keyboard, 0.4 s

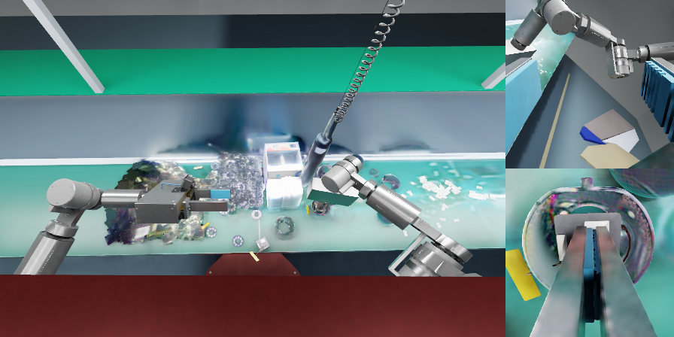R 263 791 291, 1 100 -1, 98 -1 -20, 0. L -66 469 187, 100 0 0, 0 -70 -71, 58. Base. Head 0 60. Camera 834, 0 87 50, 100 0 0

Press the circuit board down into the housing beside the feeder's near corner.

R> a5 r43 s3 q1 z40 B 0 0 -0.1
